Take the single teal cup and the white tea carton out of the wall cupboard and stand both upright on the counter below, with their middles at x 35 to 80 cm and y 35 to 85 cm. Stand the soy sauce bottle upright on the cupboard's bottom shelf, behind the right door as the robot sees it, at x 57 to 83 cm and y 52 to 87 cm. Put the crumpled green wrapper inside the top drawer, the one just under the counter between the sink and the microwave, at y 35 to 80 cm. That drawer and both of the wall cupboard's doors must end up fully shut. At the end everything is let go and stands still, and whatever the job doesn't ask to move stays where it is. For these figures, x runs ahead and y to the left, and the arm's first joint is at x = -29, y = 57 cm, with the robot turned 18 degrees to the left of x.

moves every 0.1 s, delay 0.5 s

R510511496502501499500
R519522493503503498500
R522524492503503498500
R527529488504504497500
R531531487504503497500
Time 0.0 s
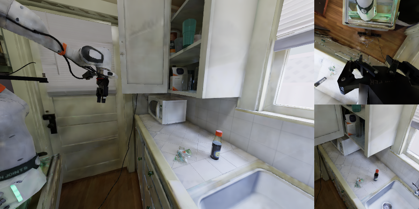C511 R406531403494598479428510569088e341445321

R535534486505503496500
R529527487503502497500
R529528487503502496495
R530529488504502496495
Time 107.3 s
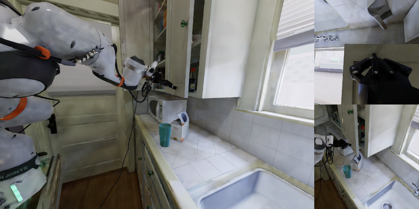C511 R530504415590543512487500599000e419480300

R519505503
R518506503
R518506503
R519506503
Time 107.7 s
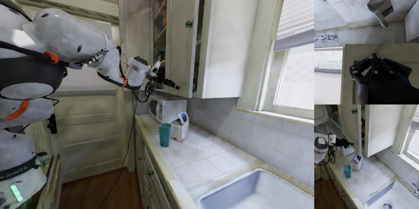C511 R534503416589543512487500599000e421481302

R519506503
R518506503
R517506503
R515506502
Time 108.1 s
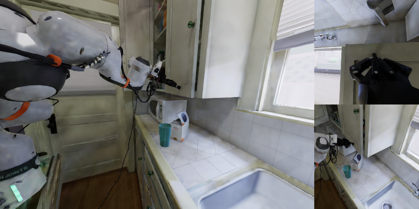C511 R536503416589543513486499599000e422482303

R514506502
R513506502
R512507502
R511506502
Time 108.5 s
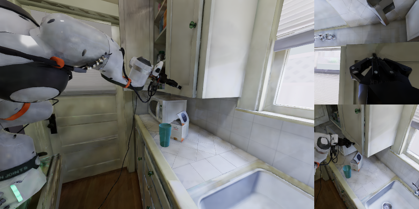C511 R538503417589543513486499599000e423482304

R508505501
R504502501
hold
hold
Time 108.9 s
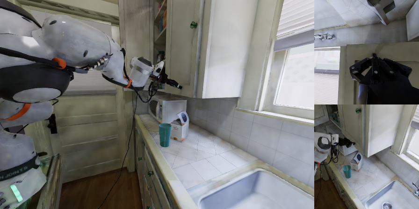C511 R539503417589543513486500599000e423483304

hold
hold
hold
hold
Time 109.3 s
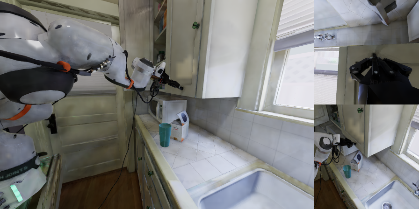C511 R541505417589544513486500599000e424484306

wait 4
R489501508500498500500
R476502517500496501500
R472502519500496501500
R463503521499496501500
R457502521500496501500
R451502521500496502500
R458502514500497502500
R456503512500498502500
R455504511499499502500e485480496
R450504513499498503500e484478497
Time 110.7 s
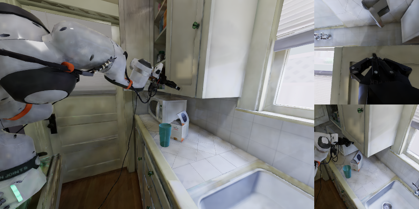C511 R535505424588544517480501598000e425484307

R457504507
R456503507499500502500
R455503508498500501500
R451504510498499502500
